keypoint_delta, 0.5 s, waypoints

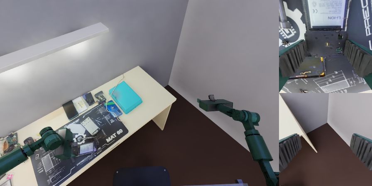R 437 763 506, -4 67 74, 100 -1 6, 80. L -432 883 220, 0 100 0, 21 0 -98, 62. Base. Camera 922, -1 80 60, 100 1 0

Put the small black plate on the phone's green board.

R500500500500499500500500499 L500509499499499503501499494 B500500500
